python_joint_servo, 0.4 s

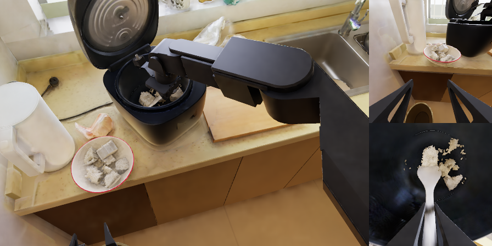R joints -86 -1 115 -35 -103 5 68, 626 -16 157, 10 1 -100, 65 -76 6, 16. L joints -28 1 10 119 4 -5 -15, 307 253 89, 97 7 -24, 7 -100 0, 70. Camera 113 71 773, 54 -15 -83, -27 -96 0
right.servo_j([-1.499, -0.020, 2.000, -0.608, -1.804, 0.087, 1.185])
right.gripper.move(0.016)
left.servo_j([-0.496, 0.011, 0.174, 2.076, 0.071, -0.087, -0.260])
left.gripper.move(0.070)

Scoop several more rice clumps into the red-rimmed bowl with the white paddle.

right.servo_j([-1.472, -0.053, 2.000, -0.516, -1.796, 0.148, 1.174])
right.gripper.move(0.000)
